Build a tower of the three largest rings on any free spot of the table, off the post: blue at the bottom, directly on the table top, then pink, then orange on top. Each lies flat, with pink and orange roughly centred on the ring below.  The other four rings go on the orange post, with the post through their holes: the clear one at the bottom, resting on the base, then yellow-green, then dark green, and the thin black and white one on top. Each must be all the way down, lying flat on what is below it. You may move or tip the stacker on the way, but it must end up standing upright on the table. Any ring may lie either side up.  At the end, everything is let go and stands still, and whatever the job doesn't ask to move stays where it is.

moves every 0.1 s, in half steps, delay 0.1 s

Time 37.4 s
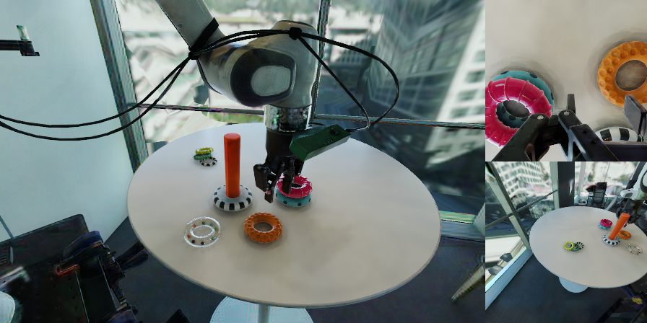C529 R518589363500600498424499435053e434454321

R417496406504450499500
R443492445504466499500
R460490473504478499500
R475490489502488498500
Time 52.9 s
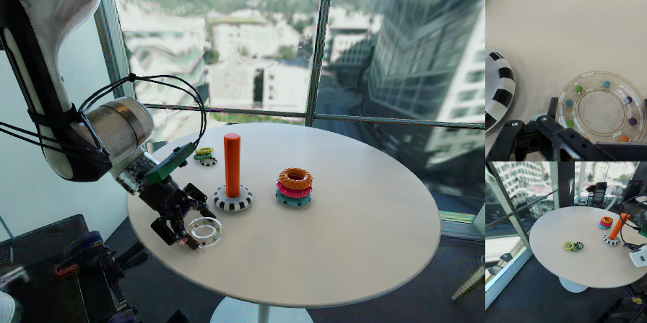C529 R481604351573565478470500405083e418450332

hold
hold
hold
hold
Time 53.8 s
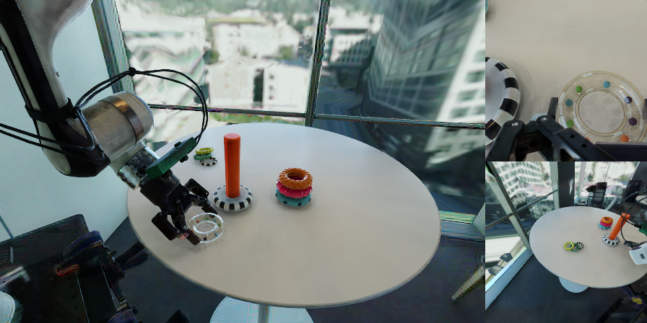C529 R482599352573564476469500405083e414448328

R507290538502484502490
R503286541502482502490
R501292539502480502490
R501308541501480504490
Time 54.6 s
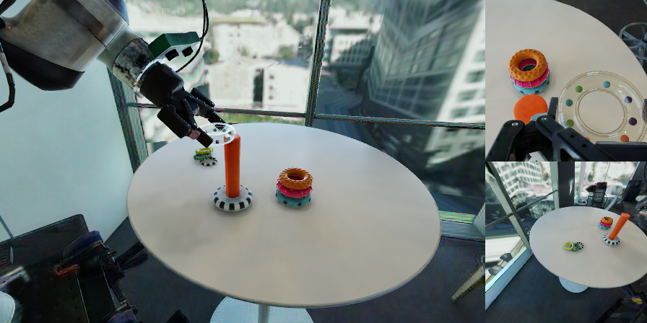C529 R489549366576563485479502402083e390439295

R537524600497490504490
R539540600497492506490
R539544598497494504490
R531530575
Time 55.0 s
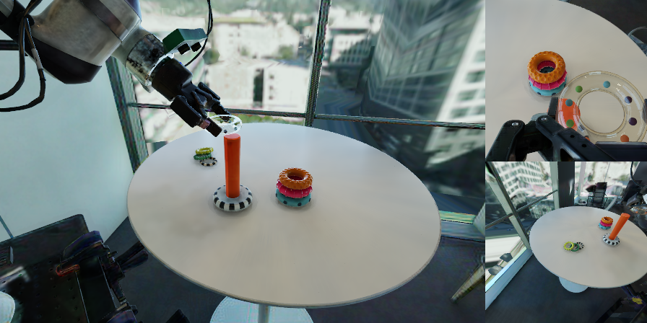C529 R492550375576563486482500402083e394439302

R521514553
R514500533
R510490522
R507486518
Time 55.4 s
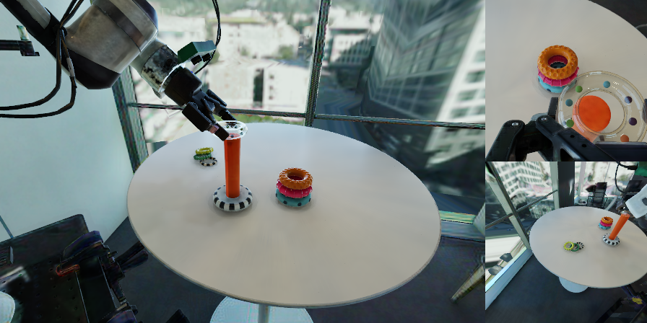C529 R495554381575564485482498402083e400440310

R504486513
R503492509
R500496502
hold
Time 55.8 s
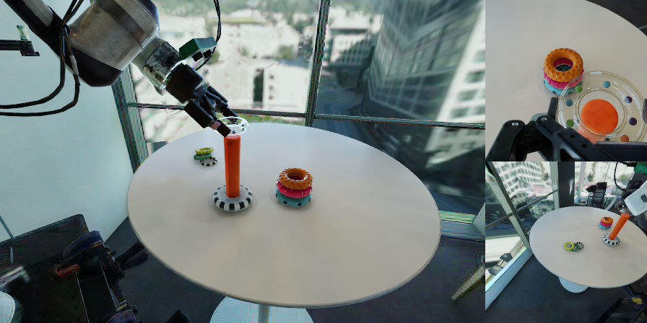C529 R495553384576564487483500401083e400440310

hold
R501498496
R499498496
R499498496
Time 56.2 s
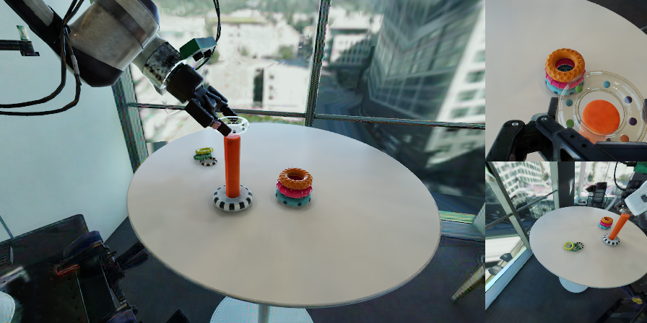C529 R496553384576564488484500401083e400440310

R497498495
R496500497
R496500497
R497502495
R499502496
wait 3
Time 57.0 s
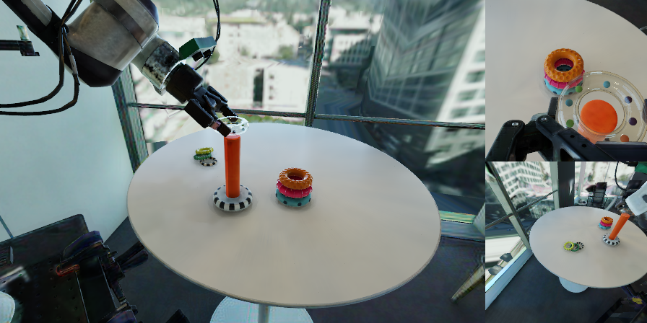C529 R495553383576564488484500401083e400440310

hold
R504500503
R508502503
R508504503
R506504503
R506506503
R506506503
R504512503
R504520503
R504532503
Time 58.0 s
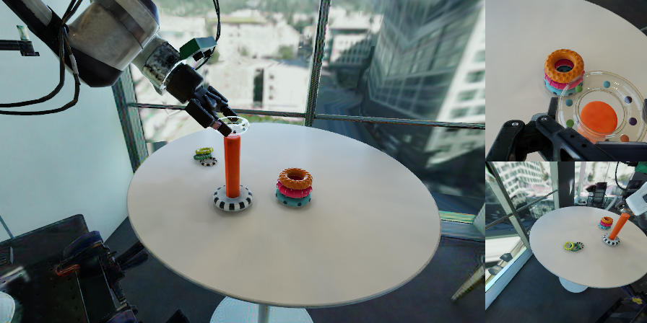C529 R496553383576564488485500401083e400440310

R505542505
R505566505
R505584505
R505614505
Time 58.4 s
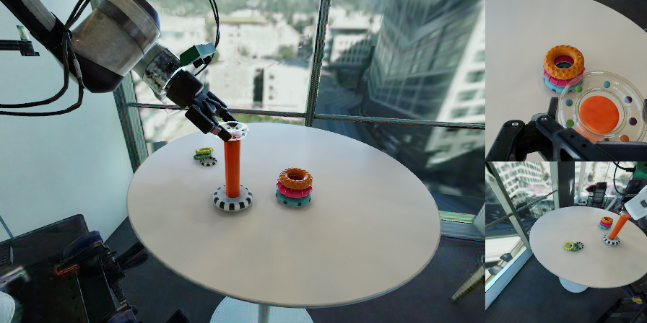C529 R495557383576563488486499401083e401440312

R505634505504506501490
R507650507504506503490
R508656510504506503490
R514644515504506501490
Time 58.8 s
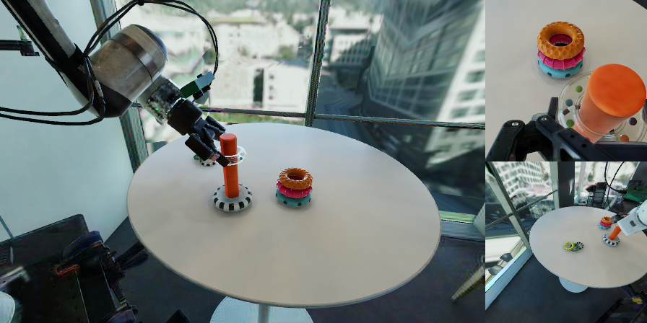C529 R494573381576564488486499401083e408444321

R517634517
R517610519
R517590519
R515558519
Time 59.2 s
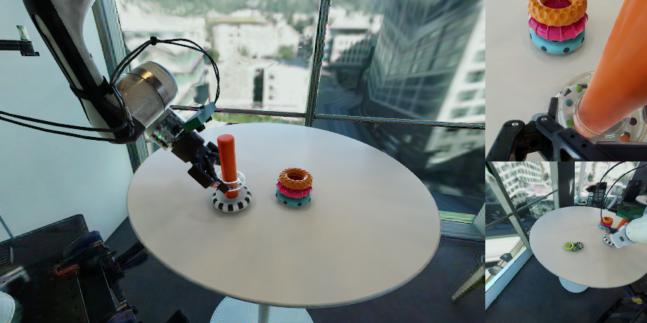C529 R494590381576564488485498401083e416450332

R515536519
R513520517
R511512516
R510510514
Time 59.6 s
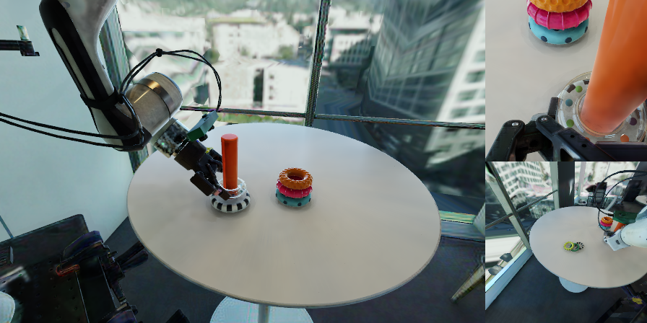C529 R495595382575565487485498401083e419453336

R510512512
R508512510
R507510507
R503508505500500500514
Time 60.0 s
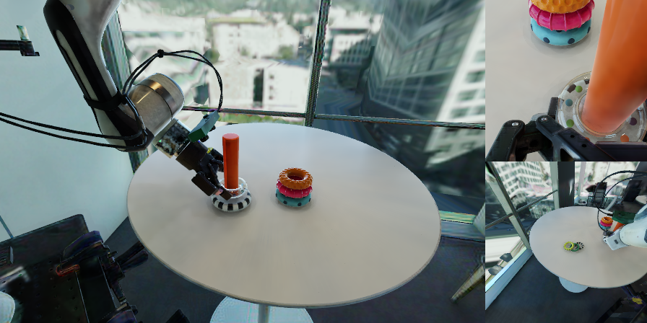C529 R496596383576564488484500401083e419454337

R502504502500500500505
R500500500500500500505
hold
hold
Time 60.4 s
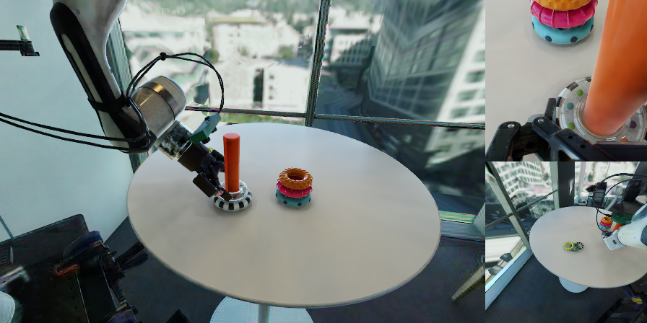C529 R496597384576564488484500401087e420455338

R498498498
R499498496
R499498496
R499498496
R499498496
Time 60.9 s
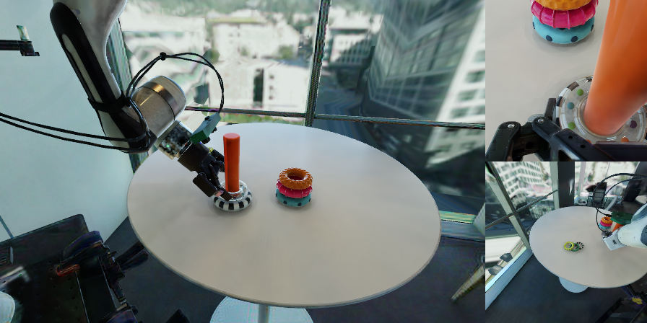C529 R496597384575564488484501401087e420455338

R498498498
R498498498
R498498498
R498498498
R498498498
R473480501
R448462505
R409446522496500499500
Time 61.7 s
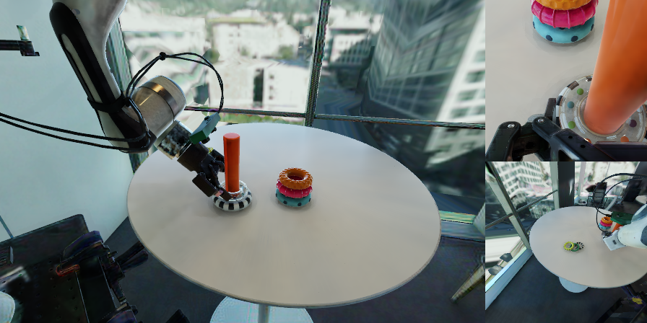C529 R495596384576564488484501401087e419454337

R378434537494500497500
R361448571491498496500
R359470597487496496500
R382492623484496497500
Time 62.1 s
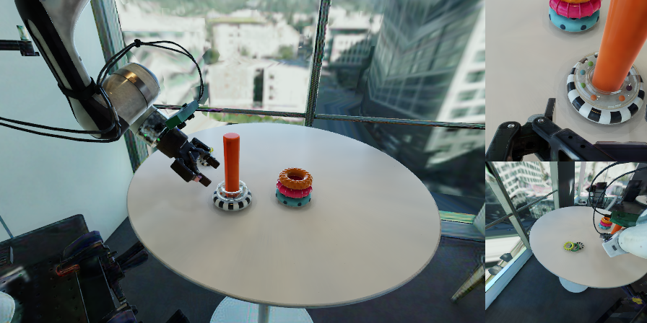C529 R480589392577562489485500401087e412451336

R409508644482498497500
R440520666480500498500
R457534681480500498500
R466544689480500500500
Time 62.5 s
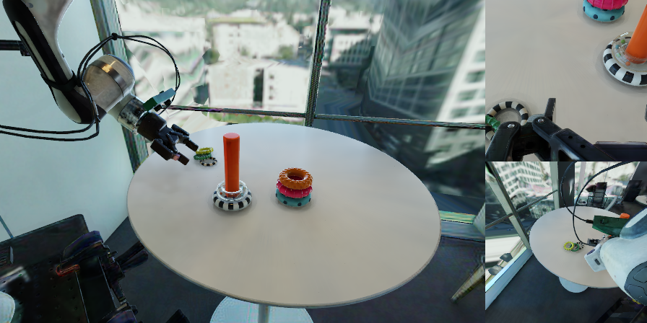C529 R464585412581558488489496401087e407455344

R469548694480502500500
R470548679480502500500
R470546667480502500500
R474544634484502501500
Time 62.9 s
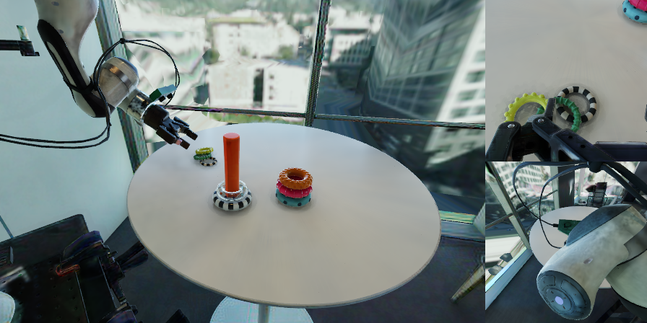C529 R460587438583555486491489401087e407468359

R479540608485504503500
R486534569487504504500
R491528541491504504500
R492522523493504507500
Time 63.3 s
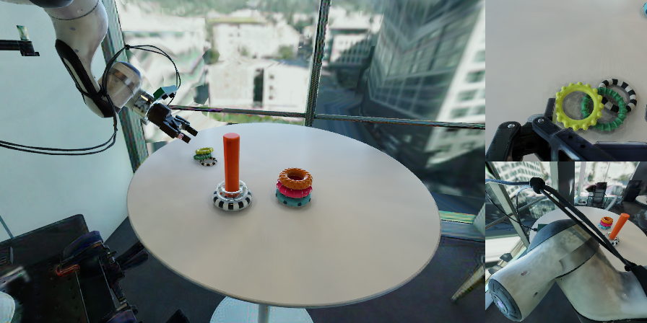C529 R458589452584552484491485401087e405480368

R490518510493504507500
R489516506493504507500
R489516506493502505500
R491514506495502503500
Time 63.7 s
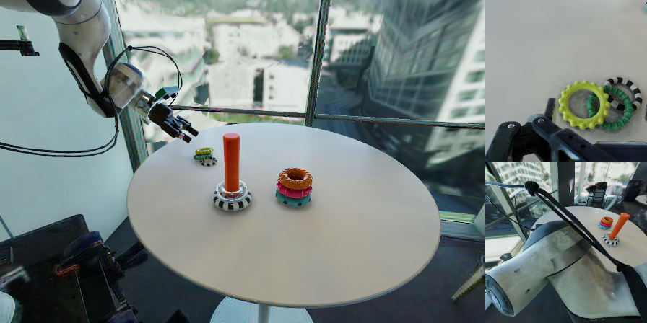C529 R458590453583553483490484402087e405482369

R493512505
R498506502
hold
R504496501
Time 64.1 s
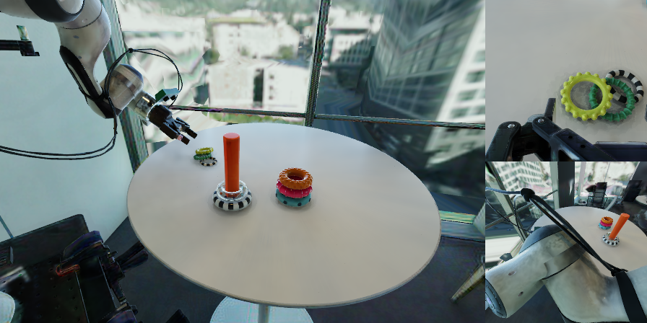C529 R456592454582554481489482402087e405484370

R504496499
R502496498
hold
hold
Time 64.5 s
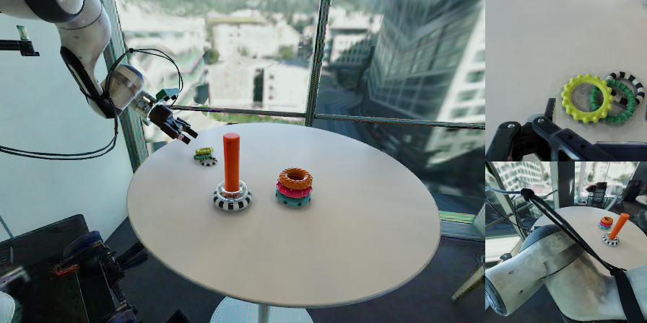C529 R457592454582554481489482402087e405485370

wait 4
R515514497500500502500
R531530495499500506500
R545544496499500506500
R555560498500498510500
R551562499501498508500
R544556502501498506500
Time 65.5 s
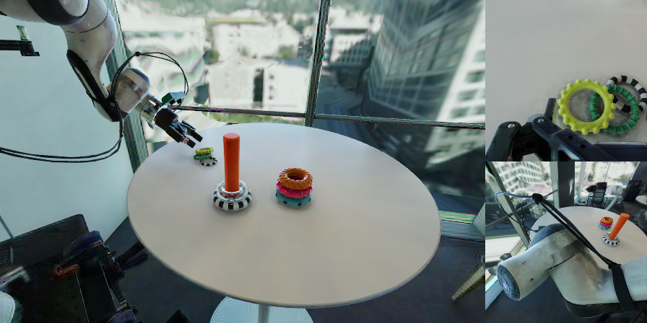C529 R462596452581555480488481403087e407486371

R529540509
R516526515504494503500
R507516519504494503500
R505514517504494503500
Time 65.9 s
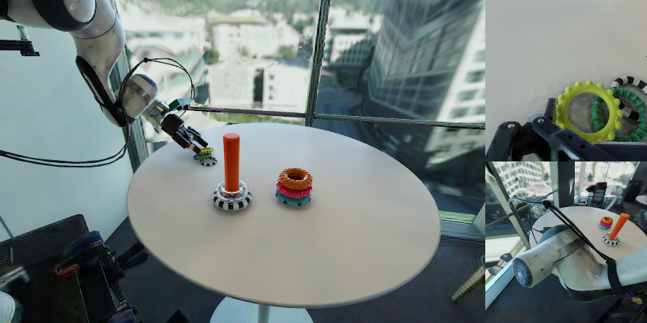C529 R466600451580556479488480403087e409488371

R507512516
R507512516
R508512514
R508508512
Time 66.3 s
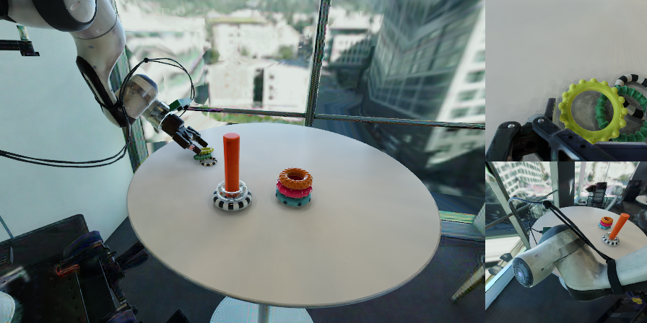C529 R466601452580557480489481402087e409488371

R505506507
R501502504
hold
R496498501
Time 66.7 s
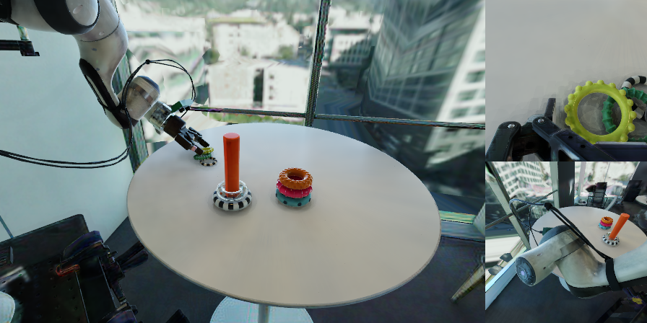C529 R467602453580557481490482402087e410489371

R496498499
hold
hold
hold
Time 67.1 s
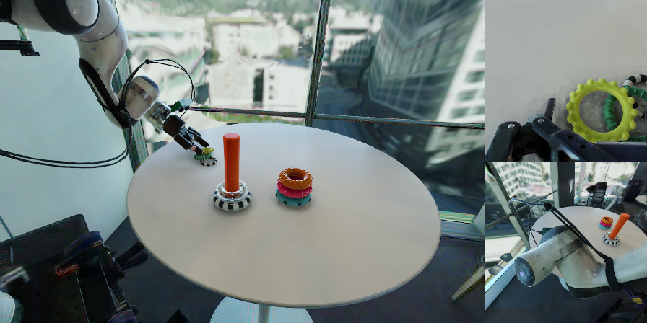C529 R467602453580557482491482402087e410489371

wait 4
R498498498498500498460
R500498498498500498460
R500498498498500498460
R500498498498500500460
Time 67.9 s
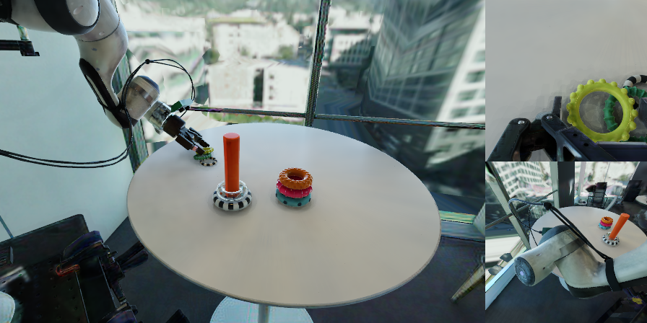C529 R467602453580557482491482402072e410489371

R498498498498502500460
R498500498498502500460
R498500498500502500460
R498500500500500500460
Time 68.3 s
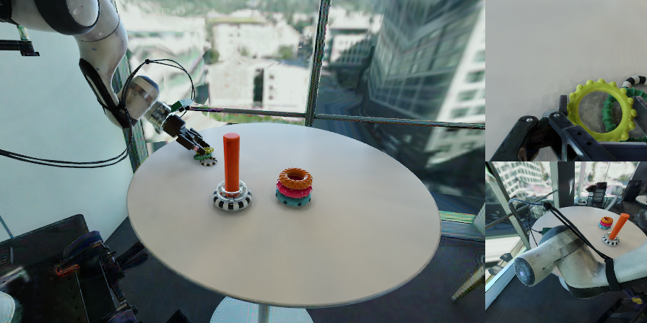C529 R467602453580557481491481402067e410489371

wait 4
R500470500
R500438498
R508390477504502501490
R514352456508504503490
R523336415509506508490
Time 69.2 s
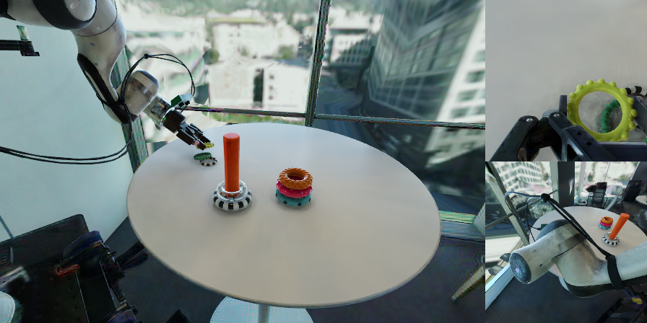C529 R468595454581556482490482402067e410485369

R532336378510506512490
R537350348512506512490
R538366332514504515490
R538380322516504515490
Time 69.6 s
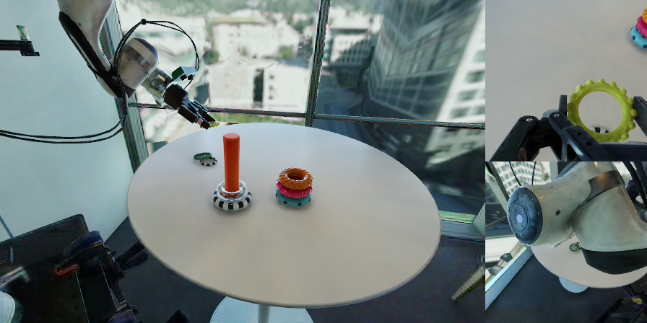C529 R475571443580558482487487402067e410466356

R535386317516504515490
R533392317518504515490
R533396317518502515490
R535428317518502513490
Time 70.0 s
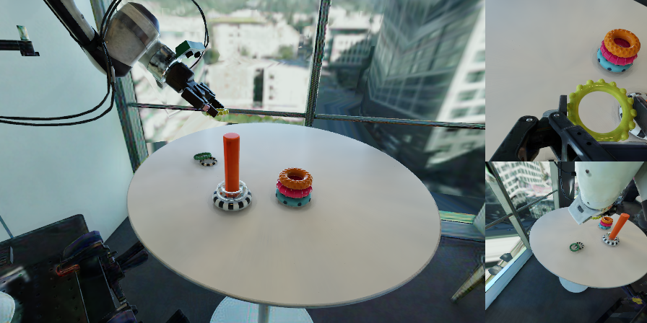C529 R484554421577562483484492402066e408450335

R535460317518502513490
R528504330514502511490
R526534344510500510490
R518542377507498505490
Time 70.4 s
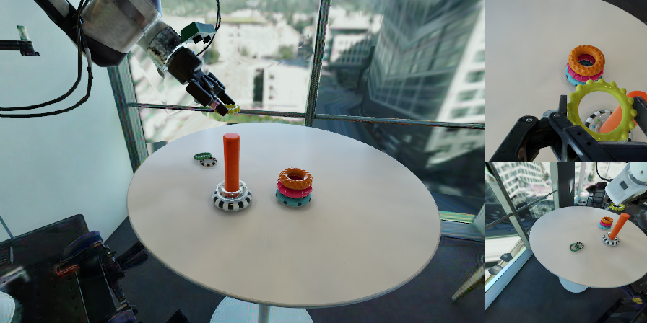C529 R493547397573566484482497402066e402441317

R513540405508496503490
R502524443508498501490
R495510471510498502490
R490502488510498500490
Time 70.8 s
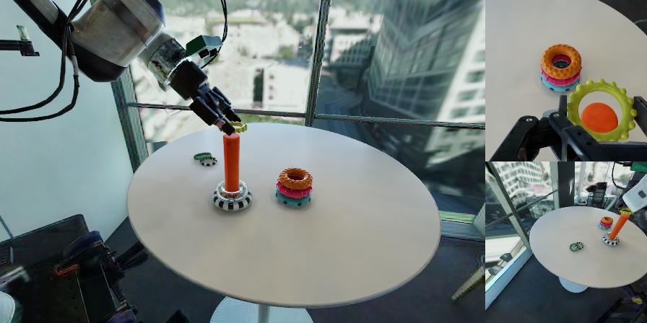C529 R496553383572567484482496402066e400440311

R491498494510498500490
R491498492510500500490
R491500492510500500490
R493498493508500499490
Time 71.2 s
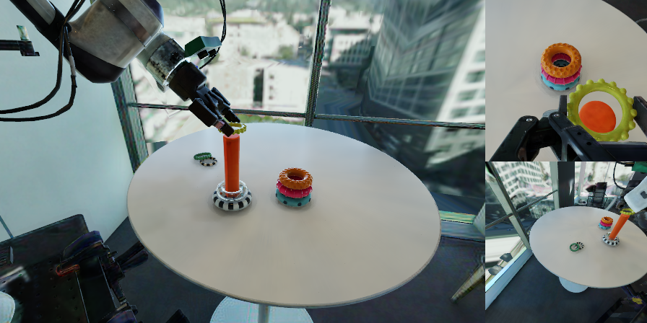C529 R495553383572568486483497402066e400440310

R497498493
R499498496
hold
hold
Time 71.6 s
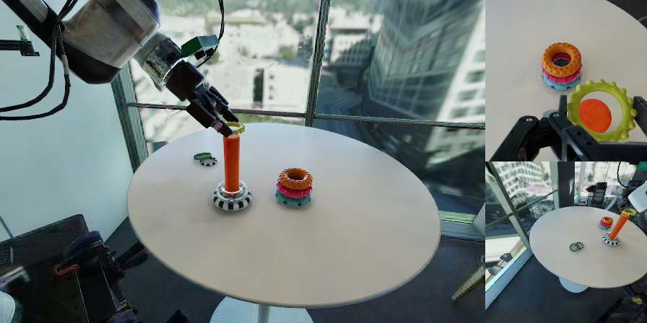C529 R495553382572568488483500401066e399439309

hold
R502502502
R502502502
R502502502
R502502502
R502502502
R502502502
R505504507
R506504513
R506506513
R506506513
R506506513
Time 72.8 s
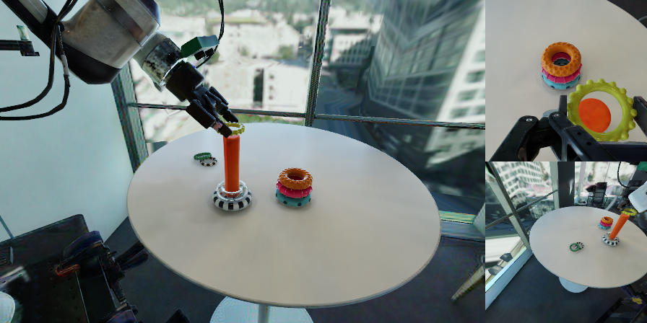C529 R495553382572568488483500401066e399439309

R506504511
R506506511
R506506511
R506518511
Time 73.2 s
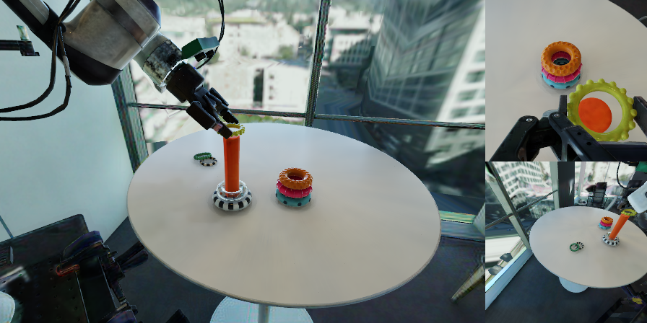C529 R495554382572568488483500401066e399440309

R506528511
R504542511
R504552511
R504578511
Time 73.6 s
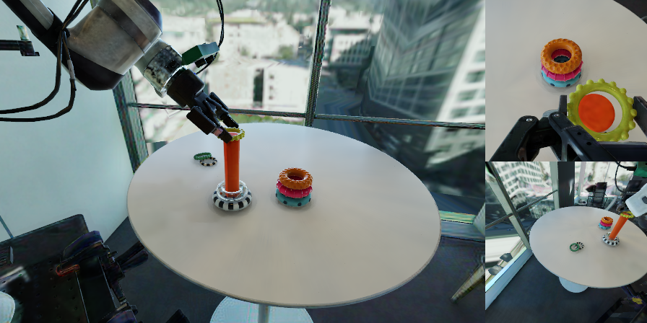C529 R495557382573568488483500401066e401440311

R504600509
R506622509
R508636510
R510630512
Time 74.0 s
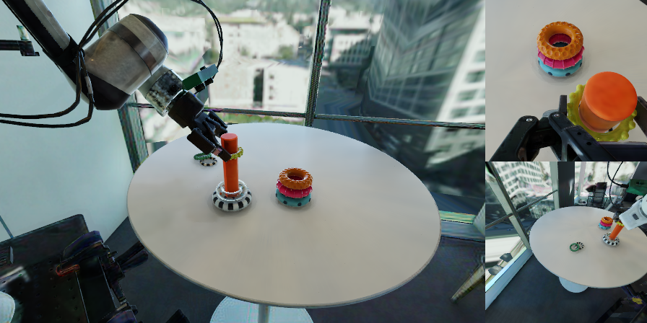C529 R494570382573567488484500401066e407443318

R512620514
R512594514
R514574515
R512544514
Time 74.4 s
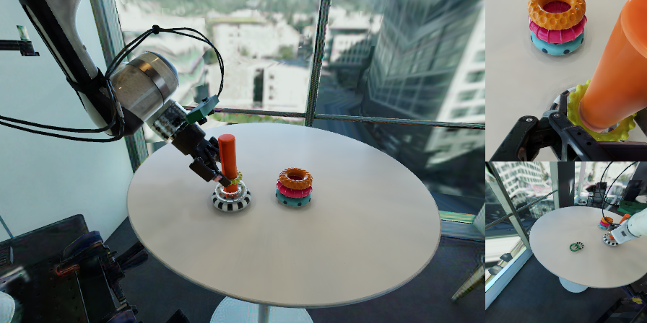C529 R494587381572568487483499401066e415448328

R512522514
R510508512
R510502510
R508500510
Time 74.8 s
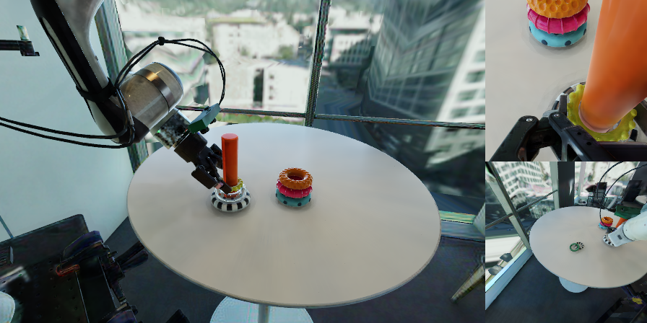C529 R494591382572568487483500401066e418450331

R508500510
R507502507
R503502505
R501504504500500500522
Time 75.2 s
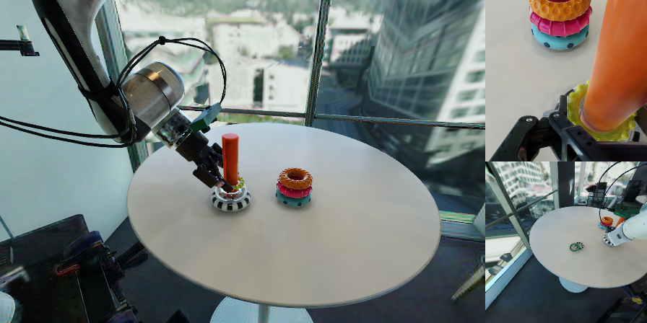C529 R495591383572568487483500401066e418451332

R500504502500500500522
R500502502500500500522
R500502502500500500515
R498500500500500500507
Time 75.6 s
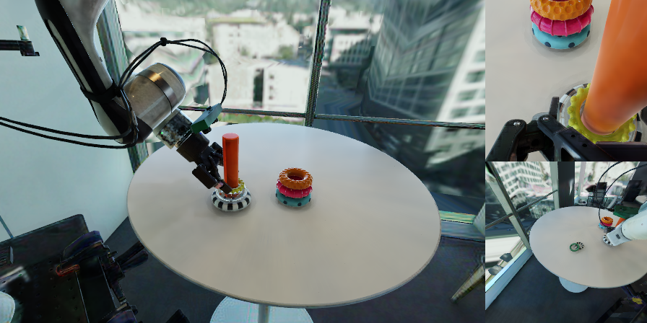C529 R495591383572568487483500401084e419451332

hold
hold
R469488505
R439476509
R409470541496504497500
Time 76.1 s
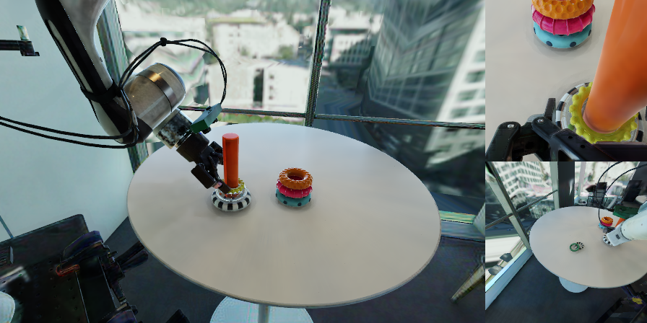C529 R494591384572568488483500401088e418451333

R387466565495510495500
R388472602490516490500
R399484632484518487500
R414500653480520486500
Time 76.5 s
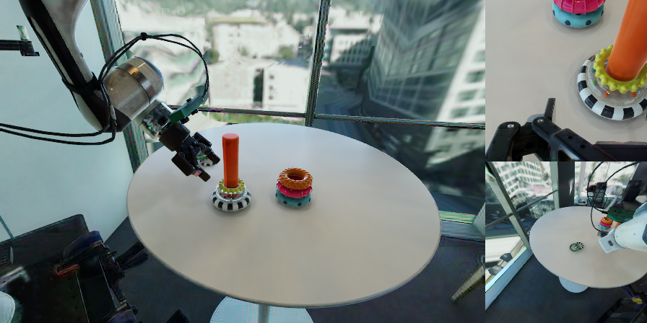C529 R480588396574566486480502402088e413452337

R424520663478522488500
R430536666477524490500
R431542668477526490500
R438542655477526492500
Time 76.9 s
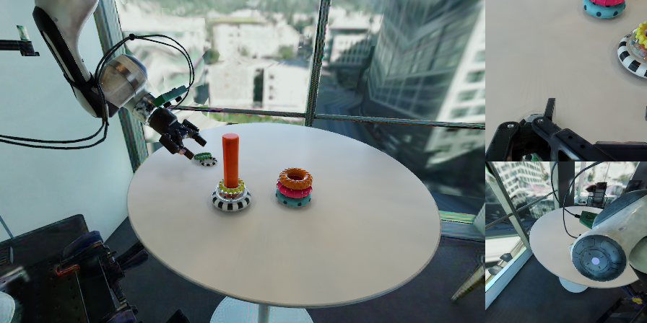C529 R467586421578558478473500404088e409462352

R440538642479524494500
R450534611480522498500
R458528586482520501500
R475520548485516503500
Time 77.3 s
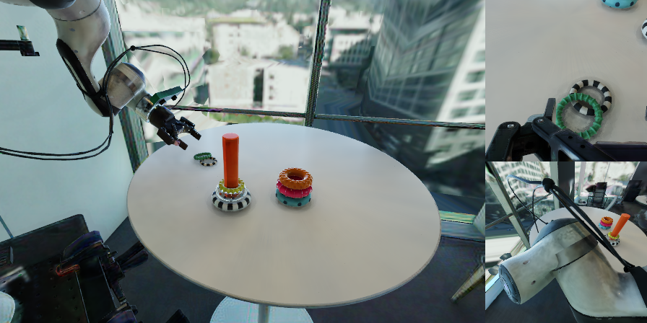C529 R459590443580551469465497406088e406481368

R486512520487512506500
R492506501488510508500
R494498489488510508500
R490494486488508508500
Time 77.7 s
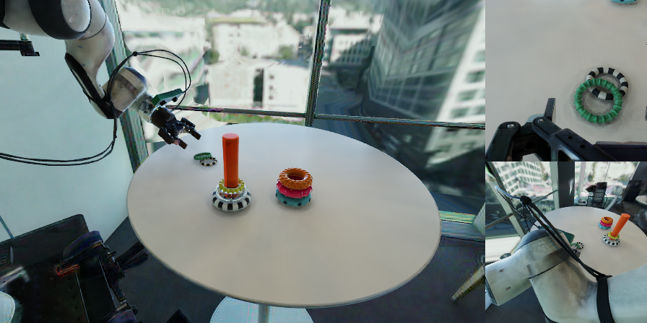C529 R458593449580550466463497407088e404491373

R489494484488508508500
R488496488491506506500
R489500492493504505500
R493502495
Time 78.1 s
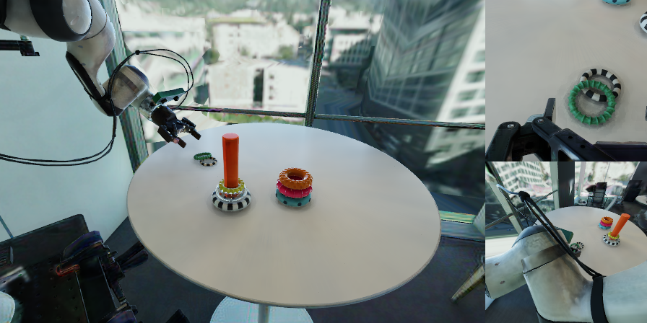C529 R457592447577550462460492409088e404492374

R496504497
hold
hold
hold
